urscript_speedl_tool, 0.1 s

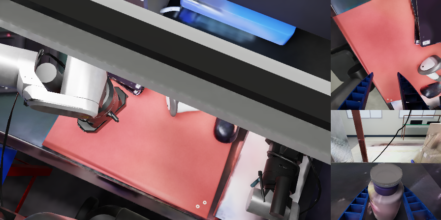R 376 970 210, 36 21 91, 93 0 -37, 55. L -139 823 170, 0 100 0, 69 0 72, 49. Camera 1045, 0 97 22, 100 0 0

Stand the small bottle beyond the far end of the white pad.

speedl(in_tool([0.008, -0.005, 0.003, 0.00, 0.00, 0.00]), a=5) # right
rq_move(203) # right
speedl(in_tool([0.000, 0.000, 0.000, 0.00, 0.00, 0.00]), a=5) # left
rq_move(129) # left
